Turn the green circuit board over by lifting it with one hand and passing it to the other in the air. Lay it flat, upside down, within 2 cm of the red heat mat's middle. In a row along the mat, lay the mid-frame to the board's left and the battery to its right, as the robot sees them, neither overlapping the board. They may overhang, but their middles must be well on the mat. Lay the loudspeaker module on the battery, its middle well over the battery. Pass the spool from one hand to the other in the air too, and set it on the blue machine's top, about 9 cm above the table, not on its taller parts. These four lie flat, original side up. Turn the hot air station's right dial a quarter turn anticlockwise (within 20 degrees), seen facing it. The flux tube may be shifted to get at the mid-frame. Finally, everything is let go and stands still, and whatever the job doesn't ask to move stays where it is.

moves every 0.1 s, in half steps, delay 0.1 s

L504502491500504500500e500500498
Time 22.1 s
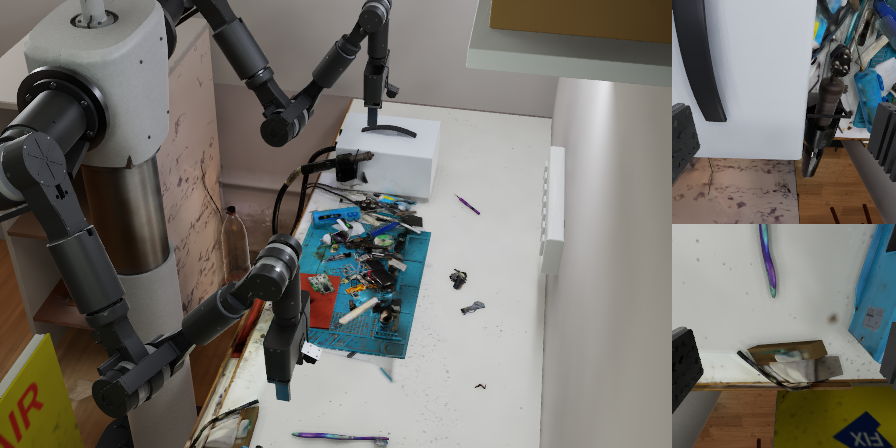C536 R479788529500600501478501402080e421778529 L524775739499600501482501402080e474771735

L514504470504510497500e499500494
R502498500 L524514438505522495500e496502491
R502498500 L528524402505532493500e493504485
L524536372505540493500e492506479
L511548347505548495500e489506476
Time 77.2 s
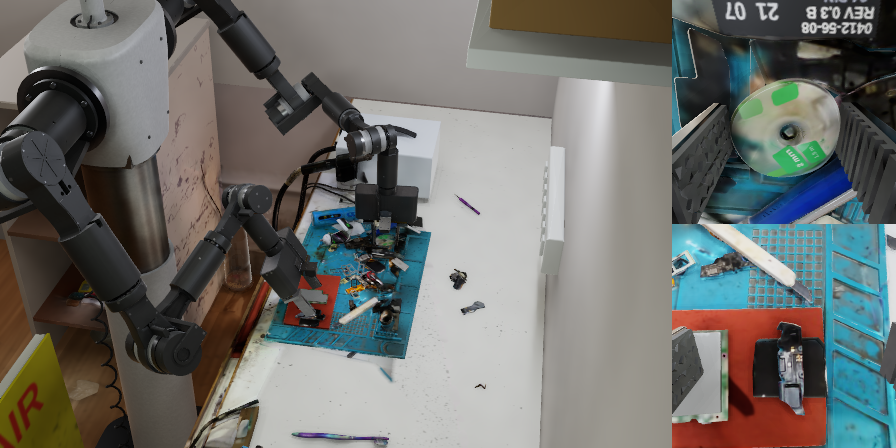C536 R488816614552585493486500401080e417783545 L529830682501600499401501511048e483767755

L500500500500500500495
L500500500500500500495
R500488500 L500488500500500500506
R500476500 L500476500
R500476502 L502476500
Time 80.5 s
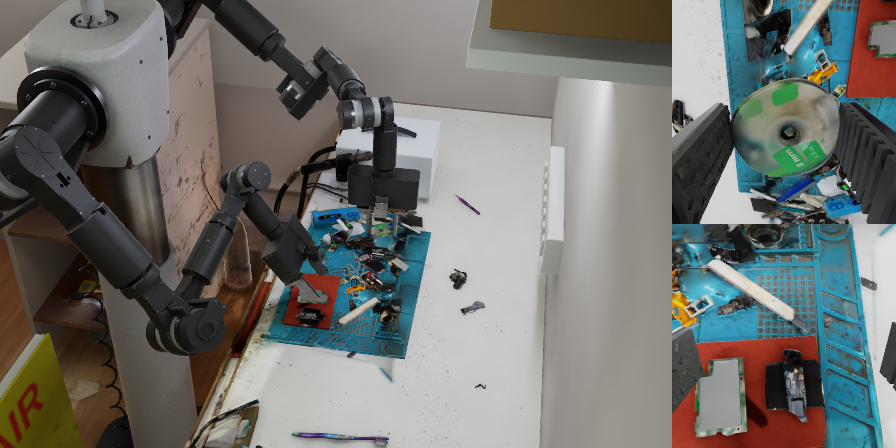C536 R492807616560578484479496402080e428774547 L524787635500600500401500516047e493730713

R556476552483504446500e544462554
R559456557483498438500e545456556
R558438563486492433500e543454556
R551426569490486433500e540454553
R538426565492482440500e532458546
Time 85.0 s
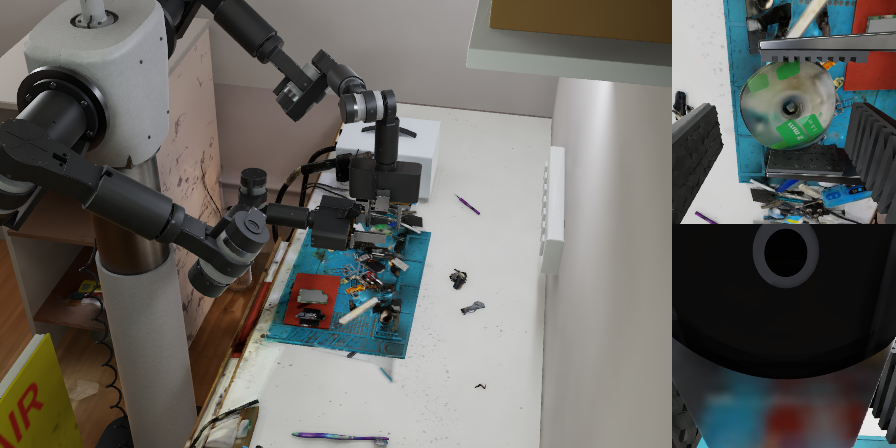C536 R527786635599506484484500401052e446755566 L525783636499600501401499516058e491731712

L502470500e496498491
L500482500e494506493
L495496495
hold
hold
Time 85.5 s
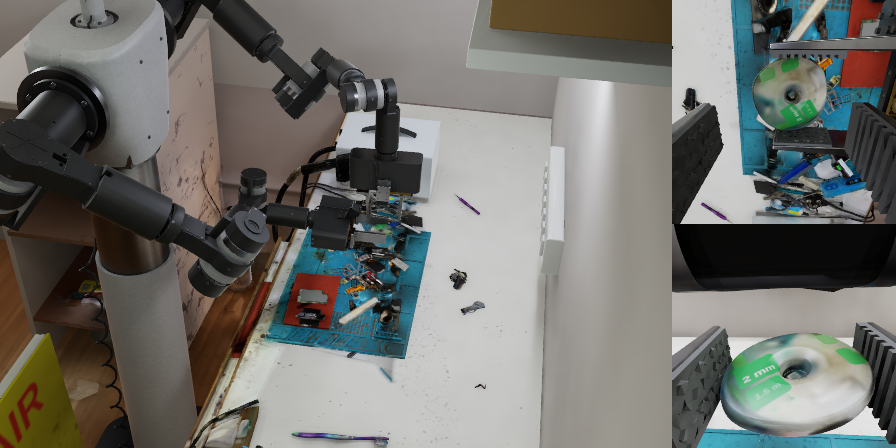C536 R527786635599506484484500401052e446755564 L525777636500600500401500516058e491730710

hold
R498508480500502500500e501500487
R488528423502510502500e502498453
R469554345505518503500e503496407
R448570274505526503500e498488365
R421574214503534504500e488478337
R391560178498540502500e475464321
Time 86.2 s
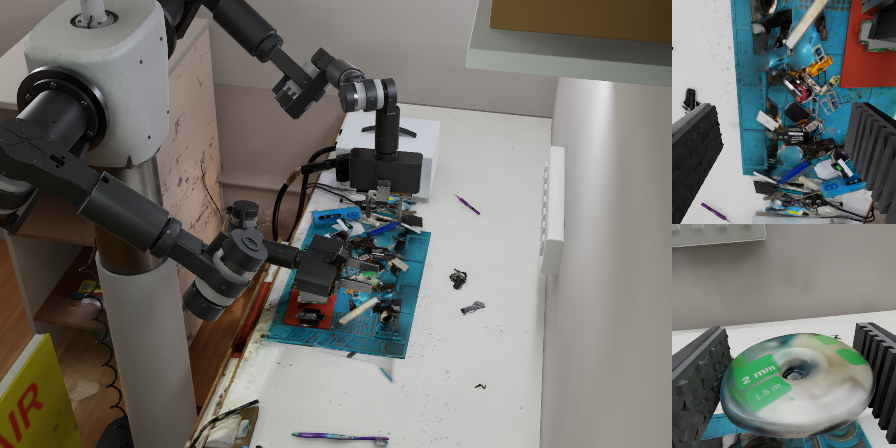C536 R517798599595509469468505405052e445753546 L525777636500600500401500516058e491730710

R430530302496524503500e481476392
R410516298495526503500e471468392
R351504229498540500500e454452360
R397500313494526501500e463466402
R396482338492524502500e460464416
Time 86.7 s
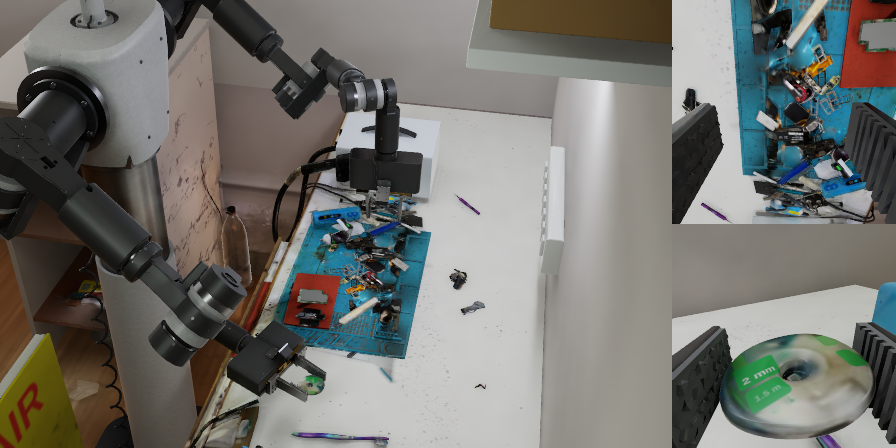C536 R489804536581510442442503419052e437744511 L525777636500600500401500516058e491730710

R355468308494534499500e449454402
R364462328492530500500e447456411
R413470398494518499500e464470444
R465488458496506501500e485486479
R494498491
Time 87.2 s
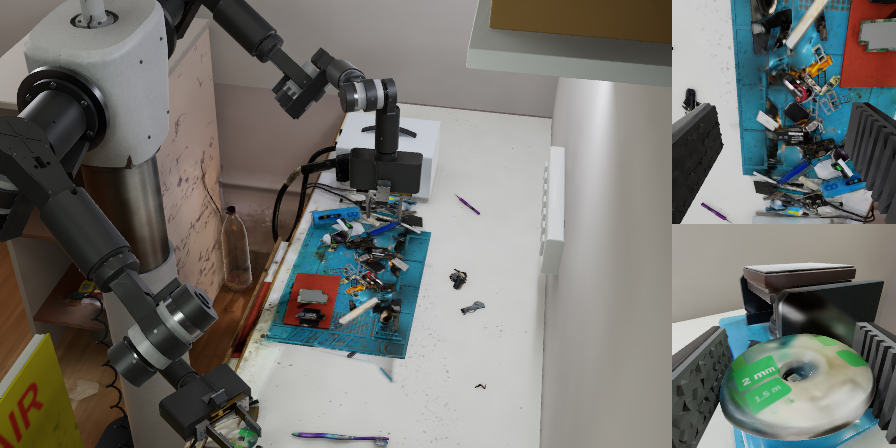C536 R462797501567506426426499433052e428736494 L525777636500600500401500516058e491730710

hold
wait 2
R504518499e499510504
R511550496e494530511
R513554493e494534511
R504528497e495518507
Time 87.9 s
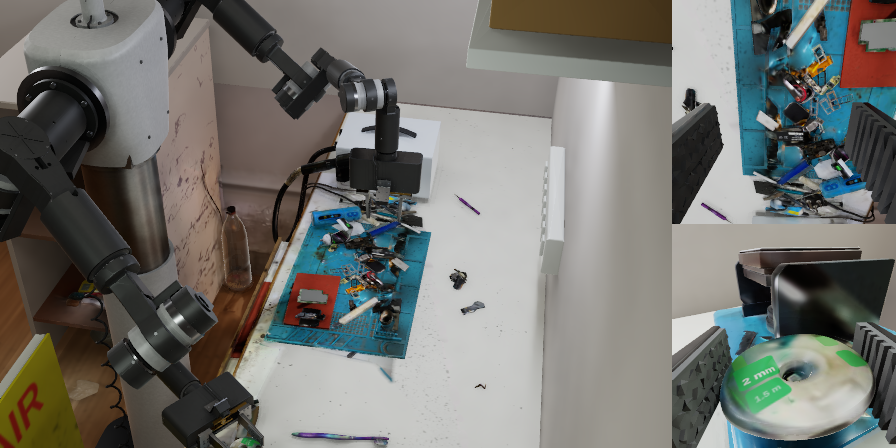C536 R463802500567505426426499433052e427737494 L525777636500600500401500516058e491730710

R500508500
hold
hold
hold
R500500500500502500514
R500498500500502500509
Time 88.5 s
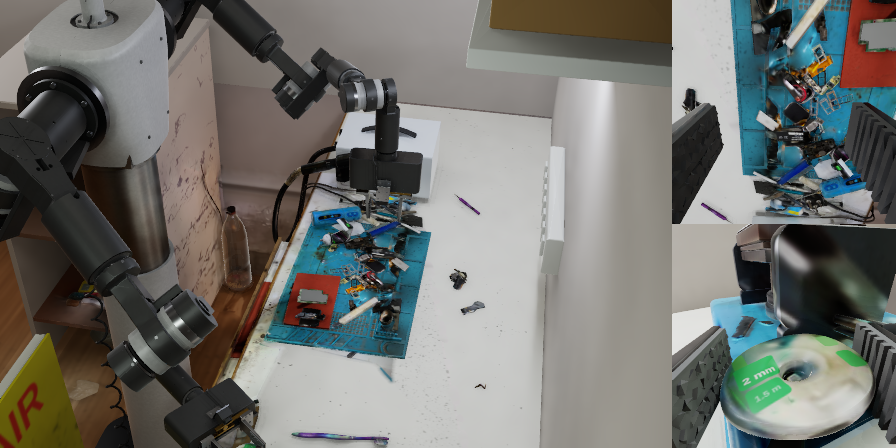C536 R464805500567505426426499433056e427739495 L525777636500600500401500516058e491730710

R498486502
R496476503
R495474505
R498478502
R498478502
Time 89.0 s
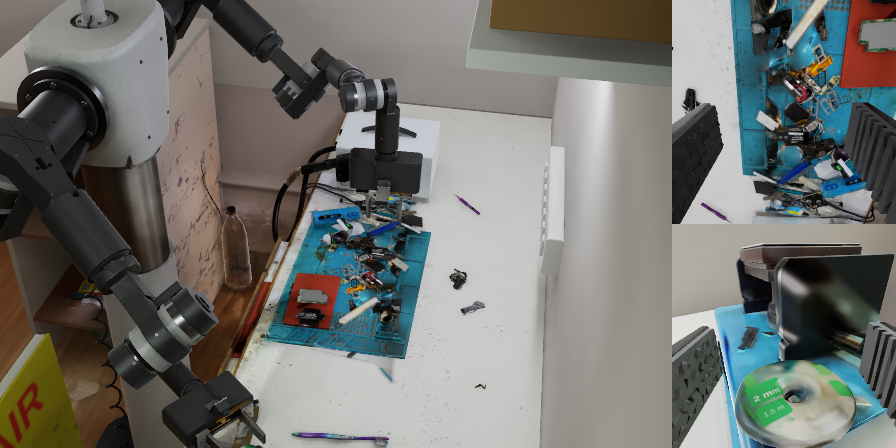C536 R463801501567506426426500433062e428738495 L525777636500600500401500516058e491730710

R496474503e517478505
R495470505e520474506
R500470508
R497470507
R498482502
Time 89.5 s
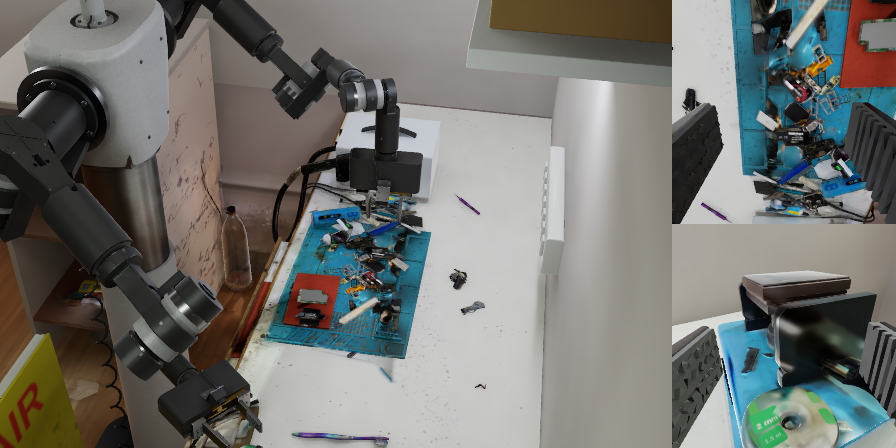C536 R461794502566506425425499434062e430733495 L525777636500600500401500516058e491730710

R500494500
Re508494507
Re508496507
hold
hold
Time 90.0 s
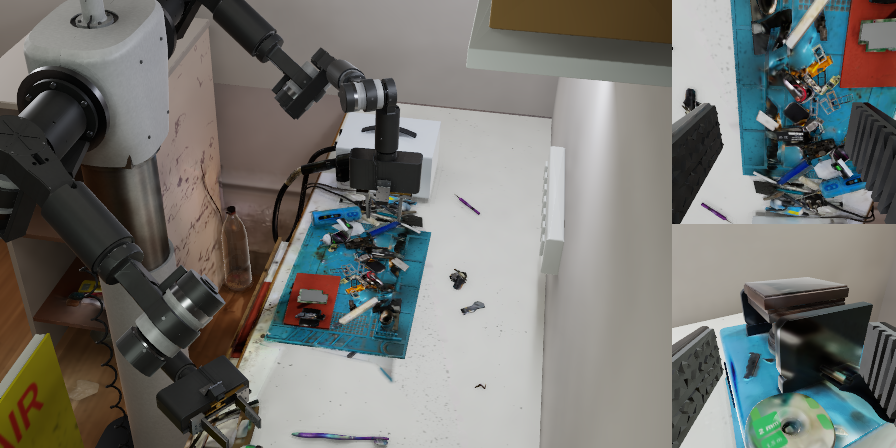C536 R461793502566506426425499433062e431732495 L525777636500600500401500516058e491730710

hold
hold
L500500500500500500522
L500498500500500500522
L500498500500500500508
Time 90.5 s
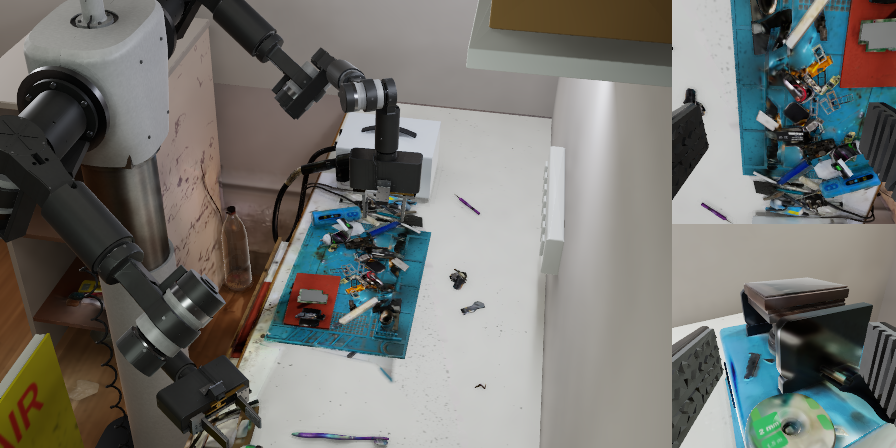C536 R461793502566506425425499433062e431731495 L525777636500600500401500516076e491730711

hold
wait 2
L502514510500496500500e501514512
L506548538498484500500e502548540
L506592576498470500500e500590578
L497626611500462502500e490620608
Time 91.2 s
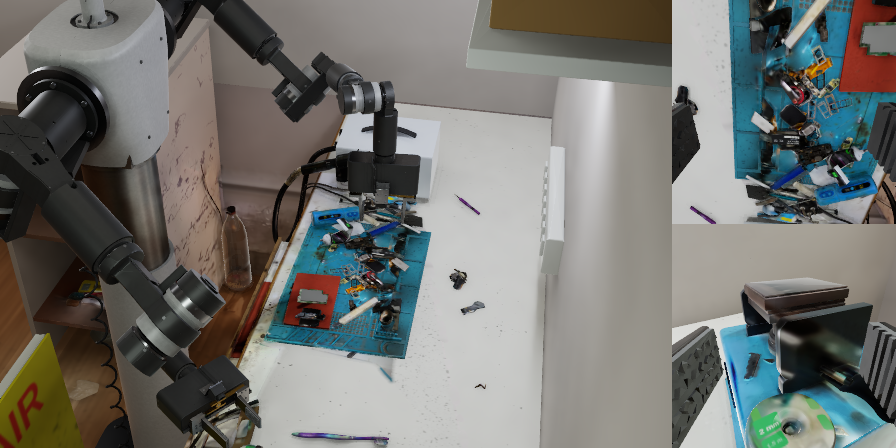C536 R461793502566506425425499433062e431731495 L525783640500600499400500508080e490736716

L481642633500456502500e474632628
L465642642502456502500e459628637
L454624632503462504500e451606627
L453594608502470502500e453580606
L466558573502480502500e467548568
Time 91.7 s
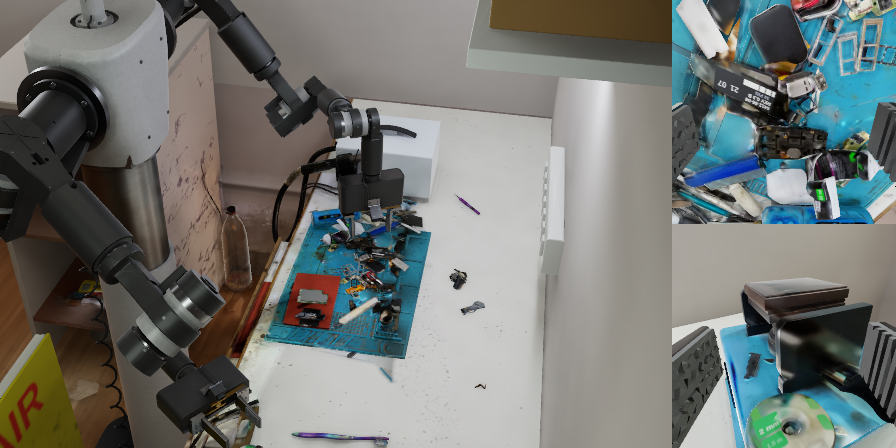C536 R461793502566506425425499433062e431731495 L518814671500600499404500471080e484764744

L484526532500494502500e486520530
L496508509
hold
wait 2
L499514506e497504507
L499544516500506500500e488514519
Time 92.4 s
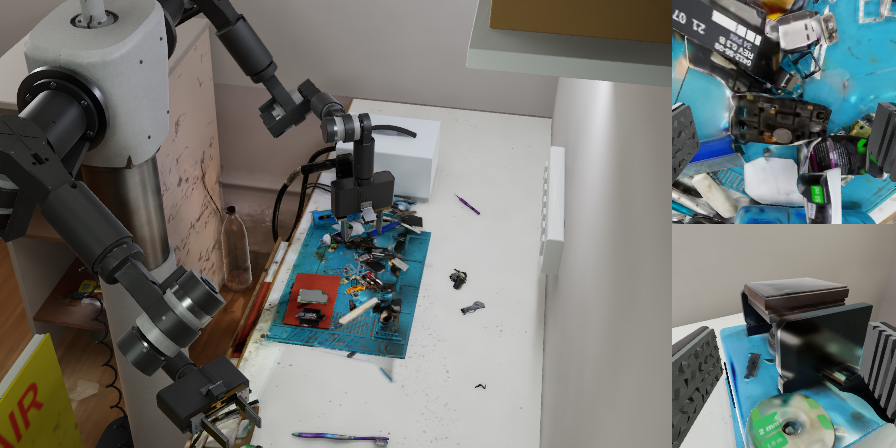C536 R461793502566506425425499433062e431731495 L515820677499600499406499465080e480770752

L498550521502508500500e487516523
L495530515e493508514
L497508505
hold
hold
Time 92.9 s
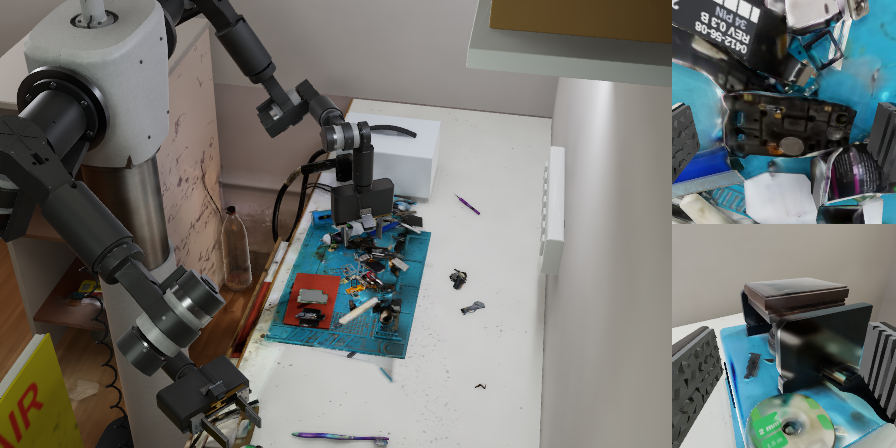C536 R461793502566506425425499433062e431731495 L515826680500600500405500469080e478772755

hold
L500510500e496504501
L498528500e491510504
L496532501e491510504
L496518503e495506503
L498506502
hold
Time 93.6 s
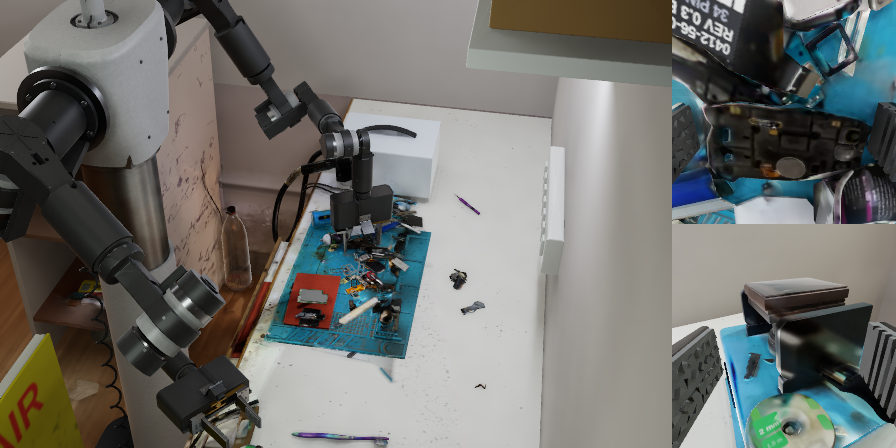C536 R461793502566506425425499433062e431731495 L514831680500600500405499469080e477773756

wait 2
L500500500500498500495
L500500500500498500495
L500500500500500500492
L500500500500500500492
L500500500500500500492
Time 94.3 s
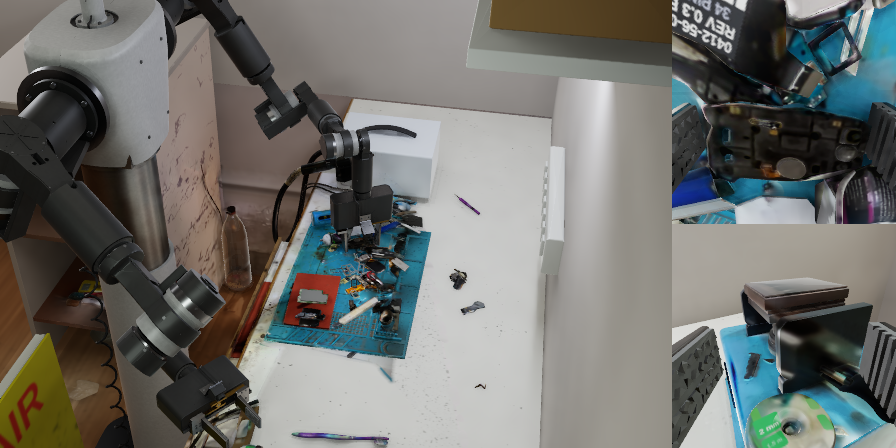C536 R461793502566506425425499433062e431731495 L515831680500600500405500468074e477773756

L500500500500500500495
L500500500500500500495
L503490495500500500506
L506480491
L509474486e492506473
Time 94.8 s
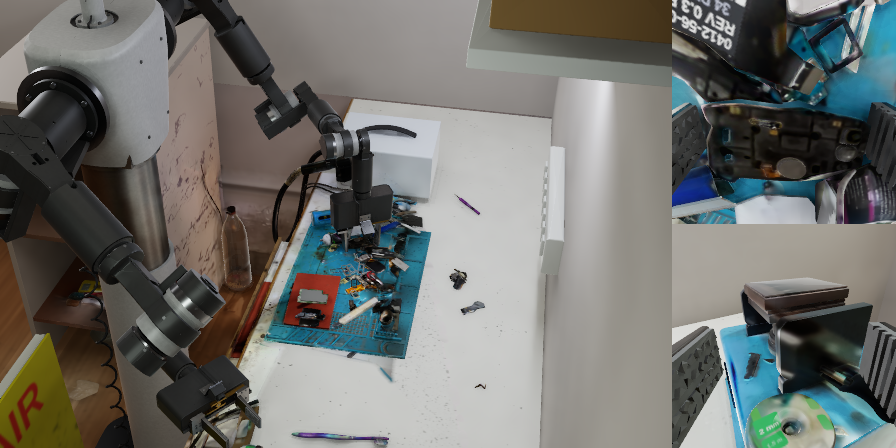C536 R461793502566506425425499433062e431731495 L515831680500600500405500468074e477773755

L508480490e486512472
L501480484
L503478485
L507474484
L507472484e499500476
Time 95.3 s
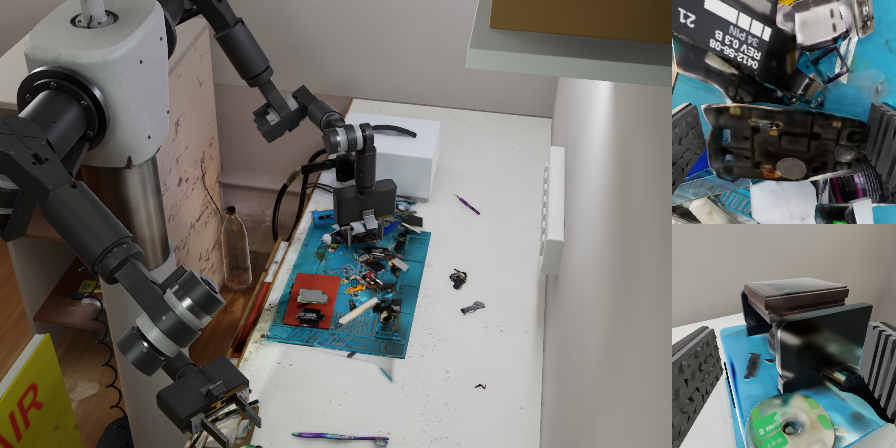C536 R461793502566506425425499433062e431731495 L516825678500600501405500468074e476774750

L504482489e492506479
L501484487
L503478487
L506480489
L503490493
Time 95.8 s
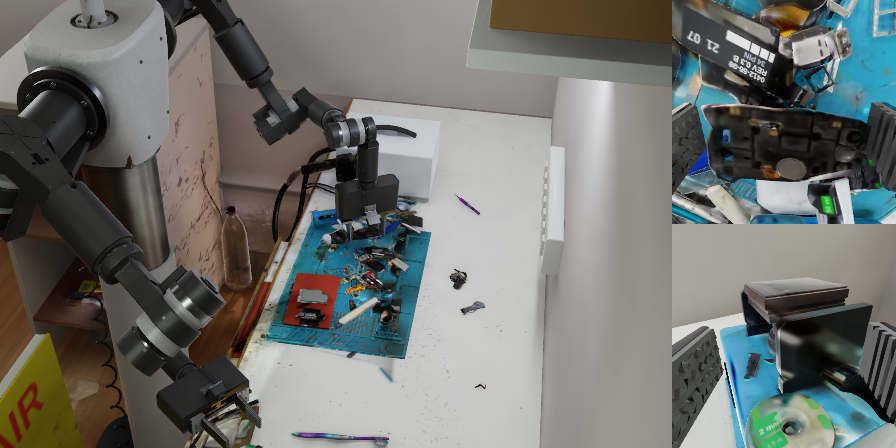C536 R461793502566506425425499433062e431731495 L518820675500600501405500468074e477772745

hold
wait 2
L483476457500518502500e506486462
L449428382505554503500e518454390
L441410363504560501500e516442372
L469444419500530500500e507464429
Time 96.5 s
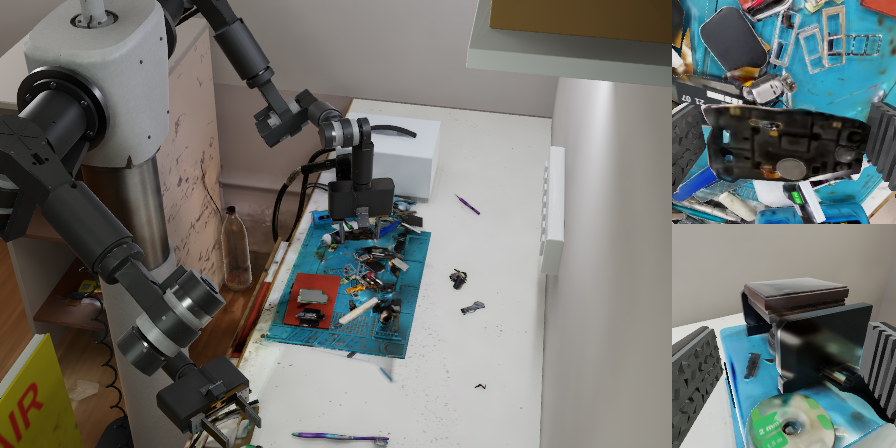C536 R461793502566506425425499433062e431731495 L511811661498600503400499491074e479768735

L491484475500508500500
hold
hold
hold
L476522485500504500500e482518492
L419570448496516499500e437556470
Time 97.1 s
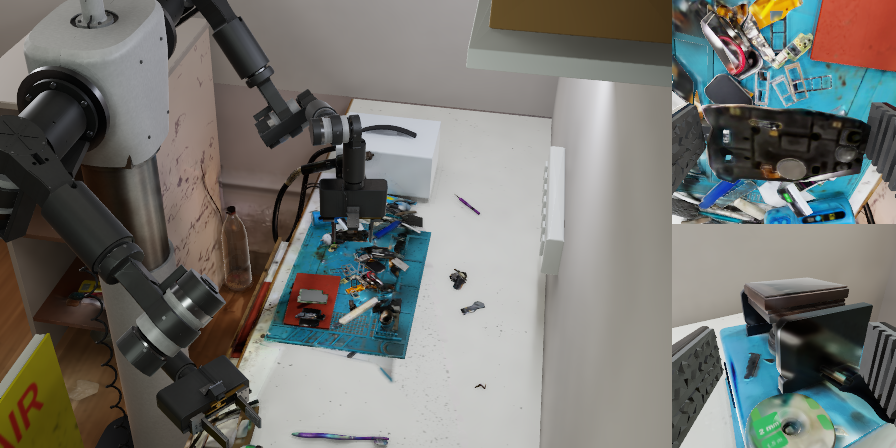C536 R461793502566506425425499433062e431731495 L508807654499600503400499500074e478765726

L369600419494526499500e401580458
L377580432495522503500e410564462
L436534467496510503500e455530481
L482508492
hold
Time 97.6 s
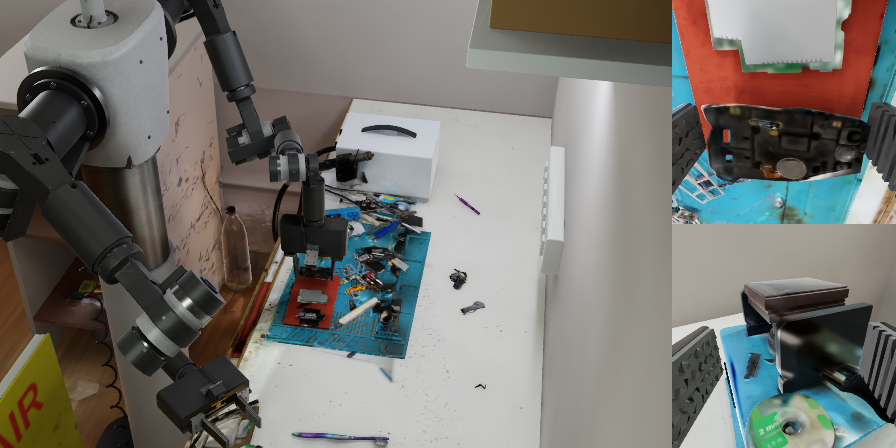C536 R461793502566506425425499433062e431731495 L487823642499600500401499514074e463777720

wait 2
L502514500e498502502
L504540501e493508508
L503546504e493510508
L498524502e496504503
L498508502
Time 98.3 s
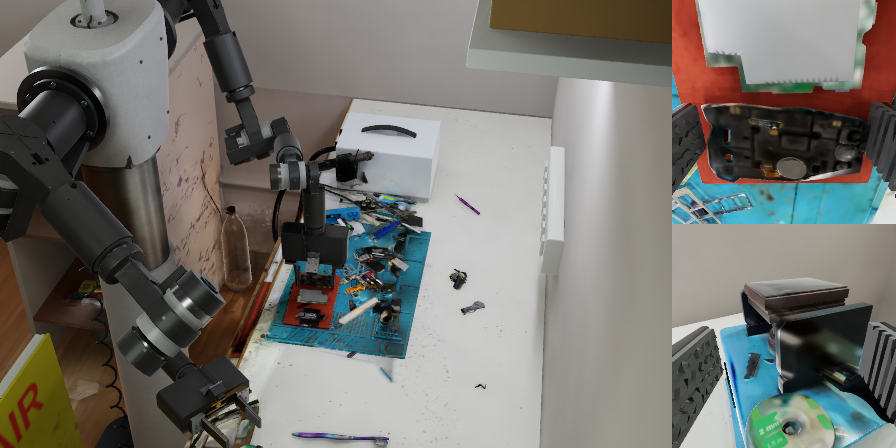C536 R461793502566506425425499433062e431731495 L488828641500600499401500514074e462778720

hold
hold
hold
L500498500500500500514
L500498500500500500506
L500486500
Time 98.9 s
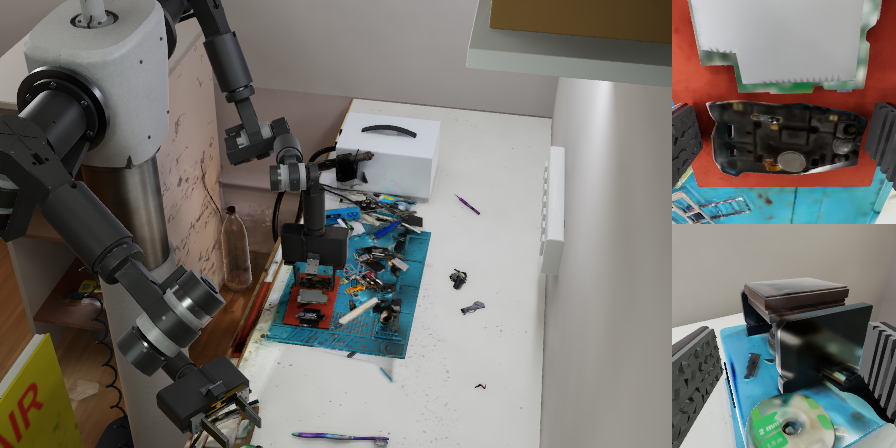C536 R461793502566506425425499433062e431731495 L488829641500600499401500514079e462778720

L500476500e491500488
L502472498e489500486
L497472496
L500470498
L500470498
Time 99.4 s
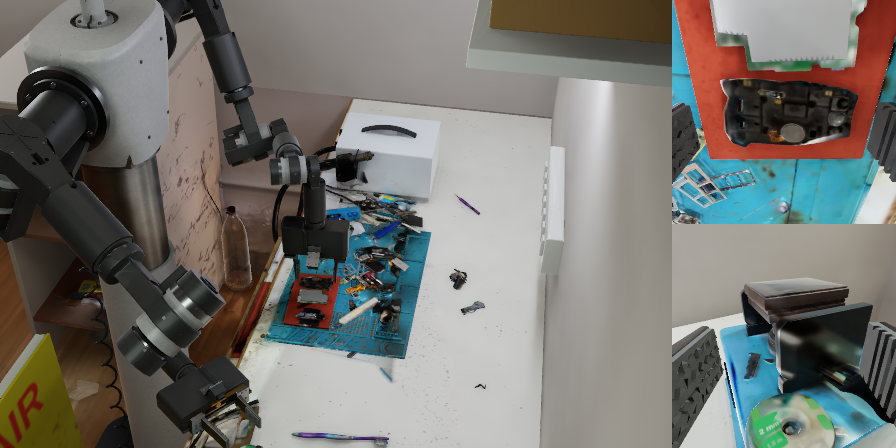C536 R461793502566506425425499433062e431731495 L488824643500600501401500514080e461778719

L500470498
L502480498
L502492498
hold
hold
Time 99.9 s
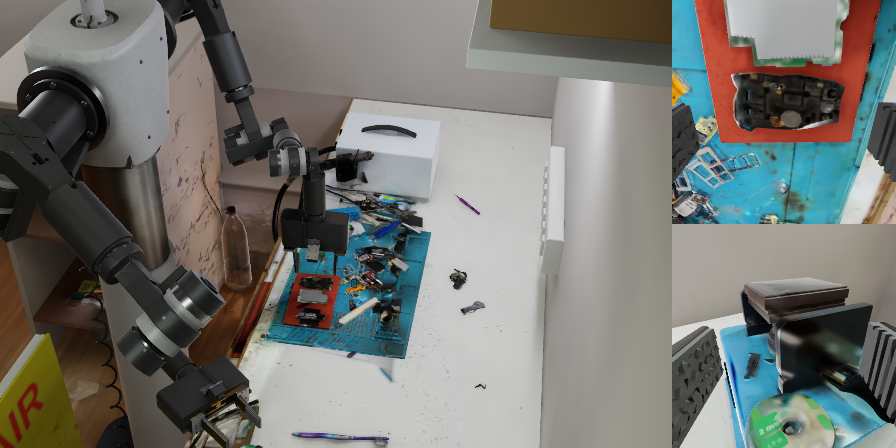C536 R461793502566506425425499433062e431731495 L488819642500600500401500514080e462777718

hold
L500498502e500500500
L503498505499500504500e500500502
L506496509498498509500e501500504
L509494514496498509500e502502508
L512494518494498511500e500504510
L515492523493496516500e501504512
L520490526492496518500e501504514
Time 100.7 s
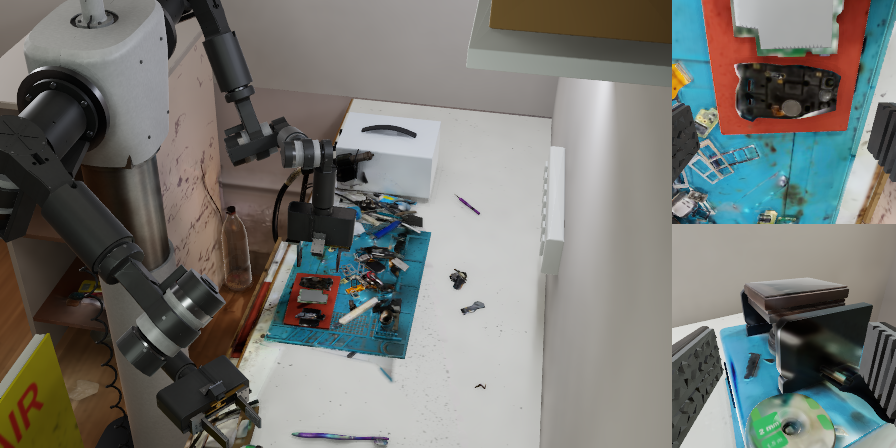C536 R461793502566506425425499433062e431731495 L490817644491600496401492513080e462777719

L523488530488496519500e502506518
L523484534484494520500e500508520
L527482539482494522500e498508521
L529480543478494523500e498508521
L530476545476494521500e497508523
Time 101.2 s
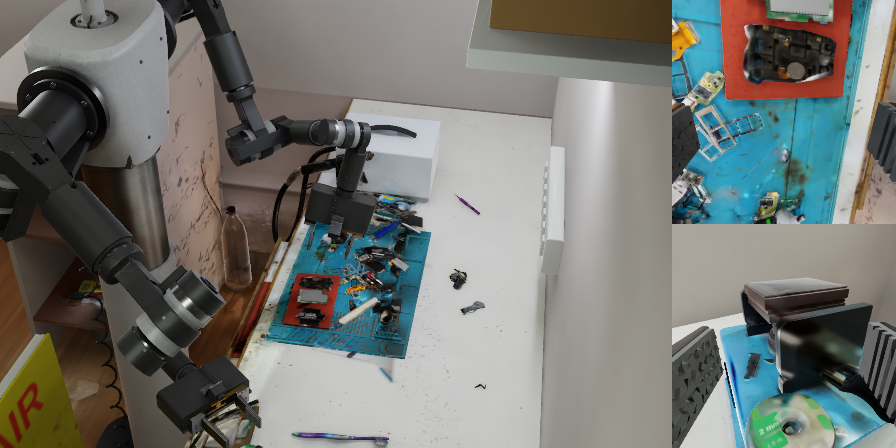C536 R461793502566506425425499433062e431731495 L495813653472594482404474512080e462779724

L533472550473494518500e497510525
L534468554469492517500e495510526
L537466560464490516500e493510526
L538464565462490512500e491510524
L540462571461490508500e490510522
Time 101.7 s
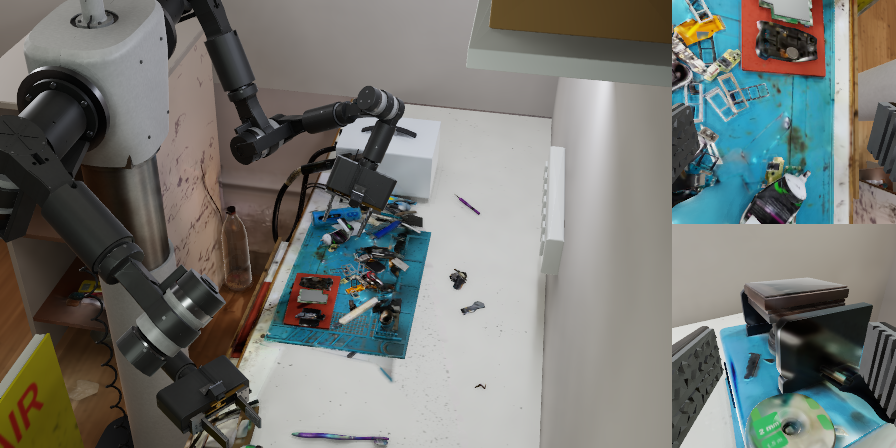C536 R461793502566506425425499433062e431731495 L504805666460579454409463517080e461781730

L538462574460488504500e490510522
L537460580457486501500e488510523
L535460589458484495500e488510521
L532460593457482491500e487510517
L529460598458482486500e487508517
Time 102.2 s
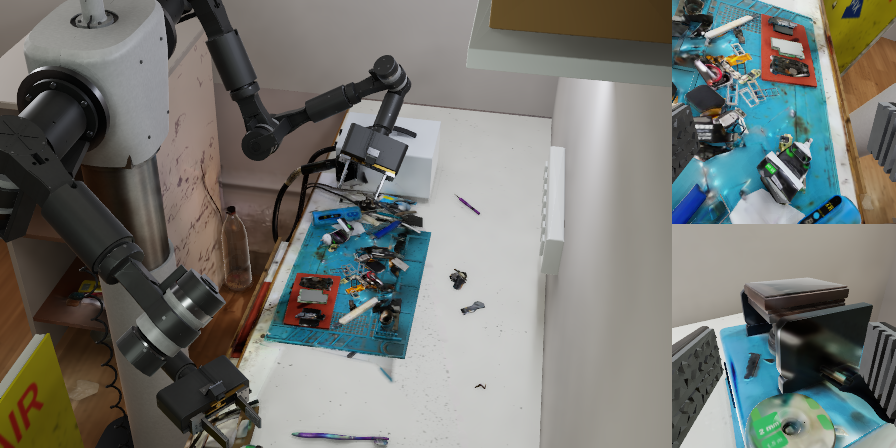C536 R461793502566506425425499433062e431731495 L513794687466554423407470520080e458784735

L523460601459480482500e487508515
L518462605461476478500e486508513
L513464608464474475500e486508511
L505466609468472472500e488506509
L496468607471472469500e489506508
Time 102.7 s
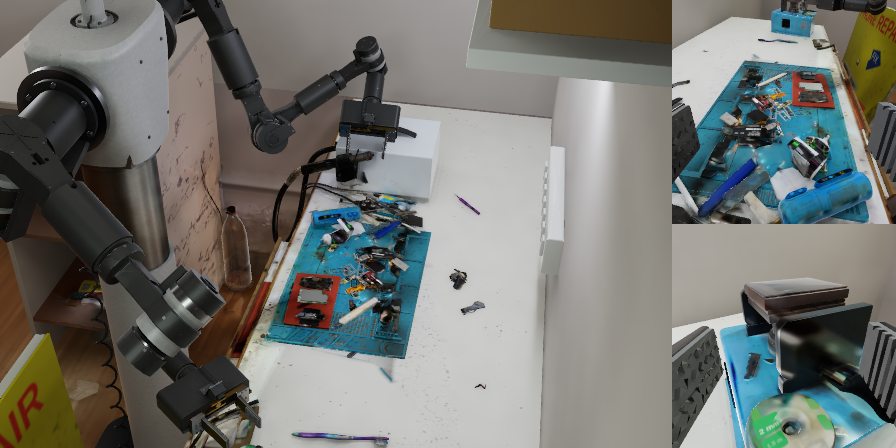C536 R461793502566506425425499433062e431731495 L517784713491526404400496508080e454786739

L489470602475472467500e489504506
L483474602478470466500e491504506
L477476597483470467500e493502504
L472478592487468466500e495502503
L469482586489468466500e494502501
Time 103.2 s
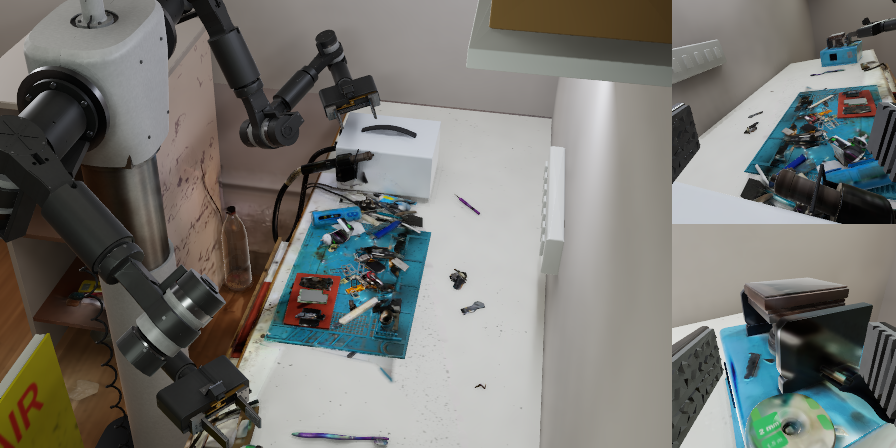C536 R461793502566506425425499433062e431731495 L513776739521504402406527480080e452787740

L465484577491470469500e496502501
L462486569496470470500e496502501
L462488561498472472500e498500500
L463488555499474476500e500500500
L465490548501476477500e500500500
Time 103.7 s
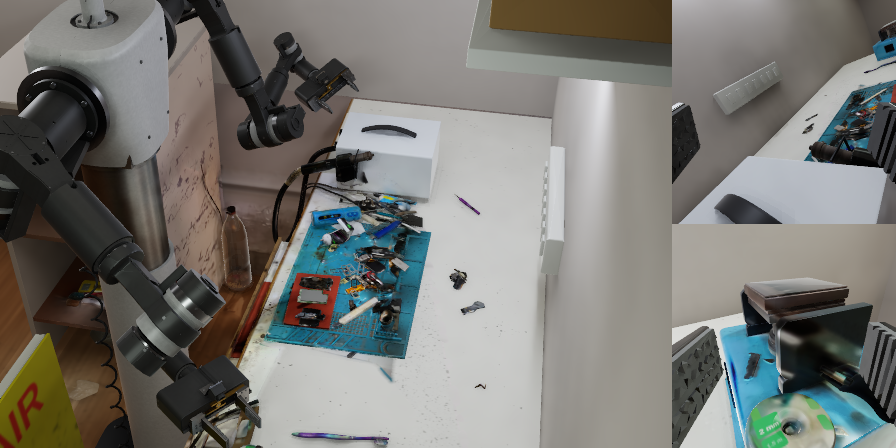C536 R461793502566506425425499433062e431731495 L503772758545489412425550456080e451787740

L467492540502478479500e500500500
L472494531503480483500e500500498
L475496526503482485500e500500498
L480496521502486489500e500500500
L484498514501492494500e500500500
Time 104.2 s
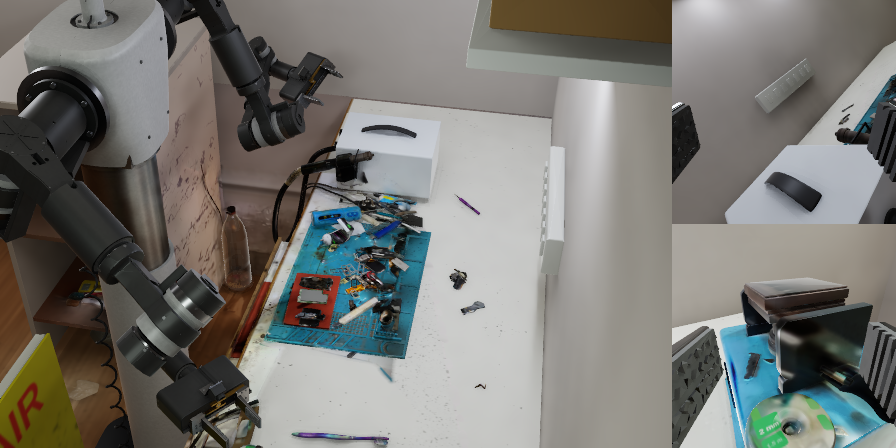C536 R461793502566506425425499433062e431731495 L496770766558481421444562445080e451787739

L491500508501496496500e500500502
L496500503e500500500
hold
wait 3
L504506501493494508500e502498489
L513520501471484527500e502490459
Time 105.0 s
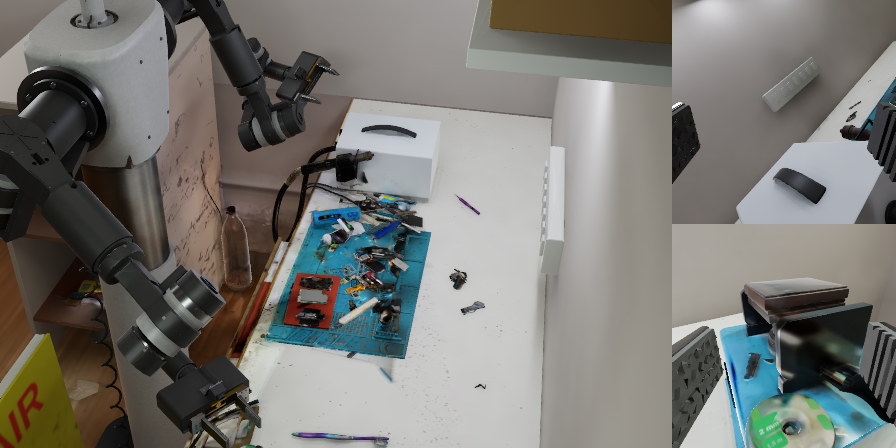C536 R461793502566506425425499433062e431731495 L494770768561480423447563443080e451786738

L518544498442470547500e504478422
L514574491421462562500e504464391
L501598475406462569500e501454381
L481616457401462572500e497444378
L463616442409468564500e493444391
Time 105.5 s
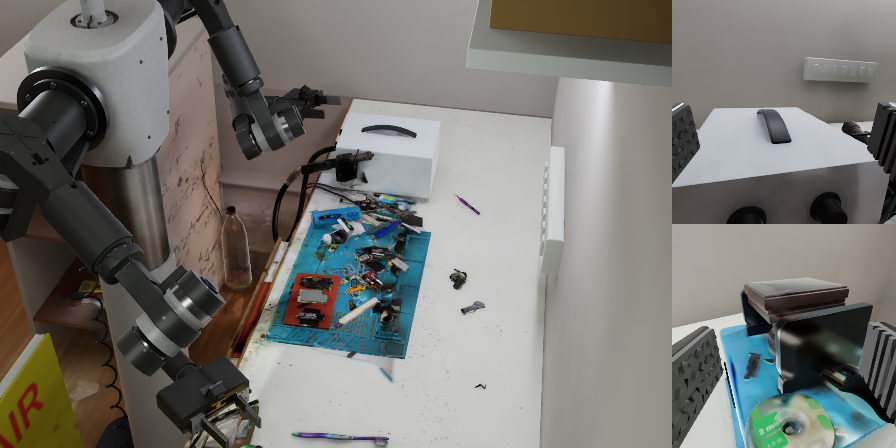C536 R461793502566506425425499433062e431731495 L496788767590482460457485411080e451779718

L458600437425476553500e492450414
L469562451454486532500e495466446
L487522478484494512500e497484478
L497502495
hold
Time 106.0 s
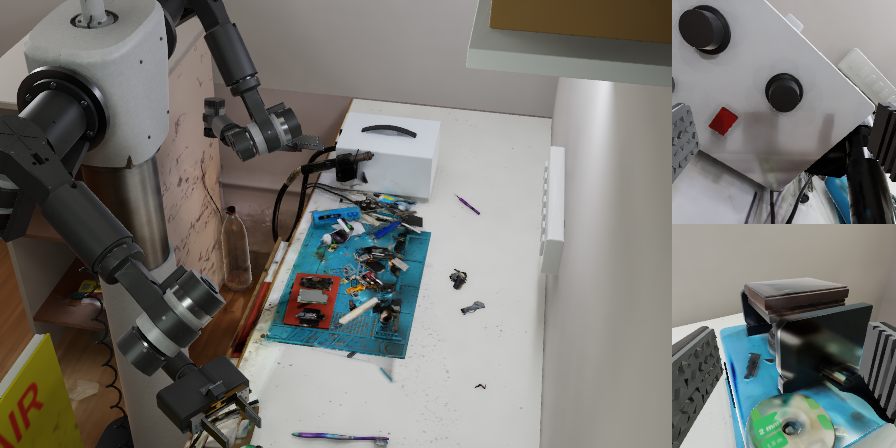C536 R461793502566506425425499433062e431731495 L490806757598500479484436425080e450770702

hold
hold
L500500500500500500460
L498500500500500500460
L498500500500500500476e524496515
L500500500500500500495e526494515
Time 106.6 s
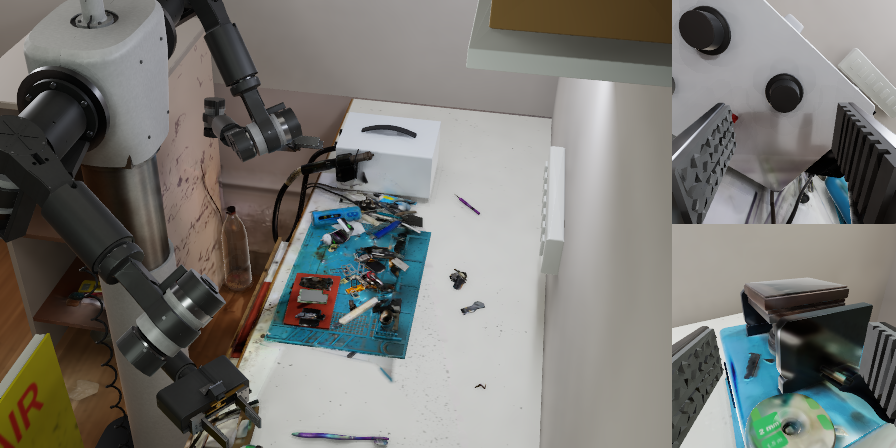C536 R461793502566506425425499433062e431731495 L489806757598500479484436425045e450770702

L503498505
hold
hold
L523502493e514488497
L570502485e525466482
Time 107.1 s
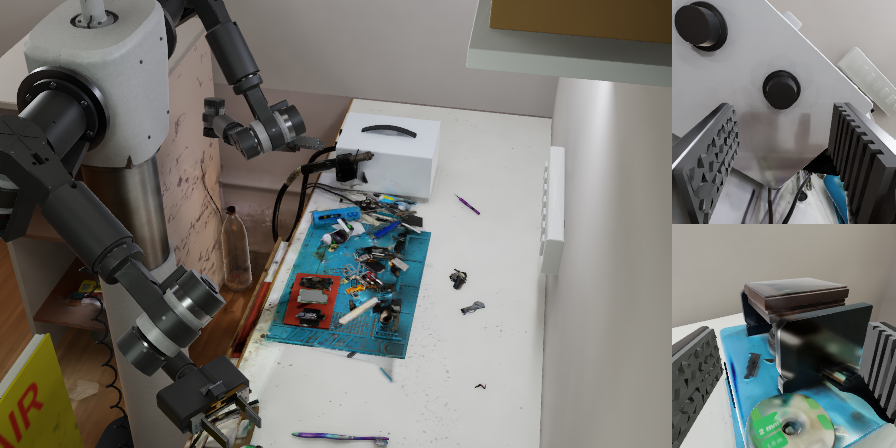C536 R461793502566506425425499433062e431731495 L490806757598500480484436425042e453769702

L581498479e524462479
L543494483e514478487
L511496494
hold
hold
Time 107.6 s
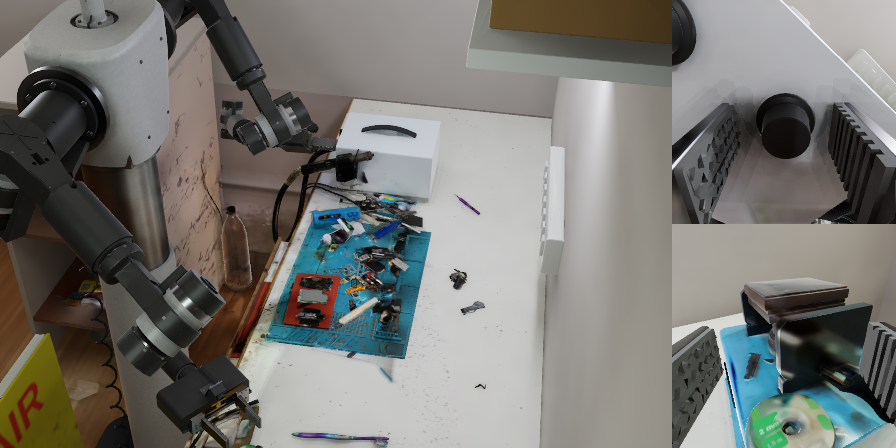C536 R461793502566506425425499433062e431731495 L501806755598500480484436425042e456764700

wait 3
L500500500500500500490
L500500500500500500490
L500500500500500500481
L500500500500500500481
L500500500500500500483
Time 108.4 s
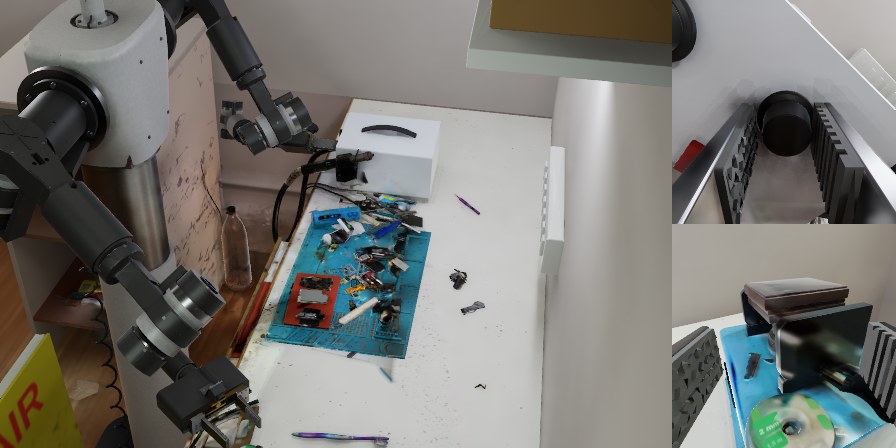C536 R461793502566506425425499433062e431731495 L501806755598500480484436425025e457764700

L500500500500500500490
L500500500500500500490
L500500500477500505490
L500500500453500510490
L500498502428500515490e564480544
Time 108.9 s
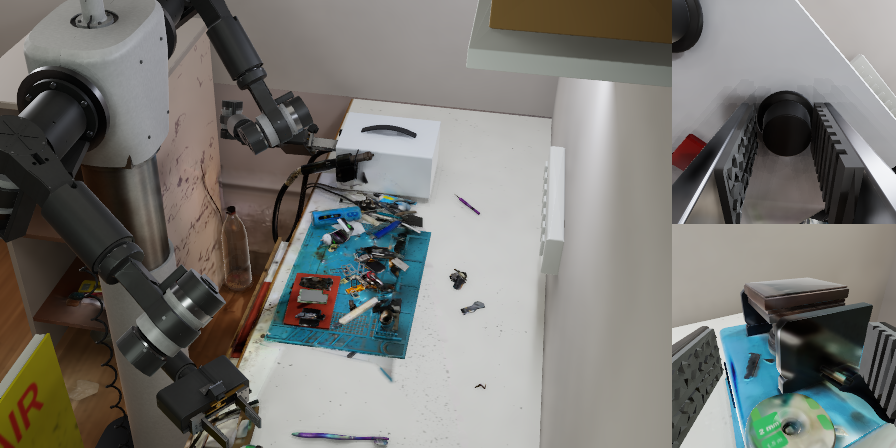C536 R461793502566506425425499433062e431731495 L501806755598500480486427433025e459764701

L500498502408500519490e583472562
L506496509404496520490
L506496509404498520490
L504498507404498520490e564478570
L504498509406498520490e564476579
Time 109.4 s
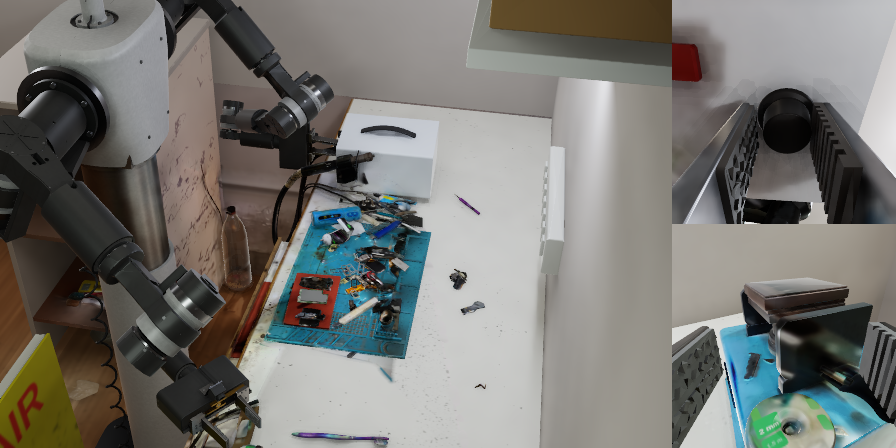C536 R461793502566506425425499433062e431731495 L500806753597500478504401515025e473759712

L506496511424496516490
L504498509443498512490
L501498506471498506490
L501500506
hold
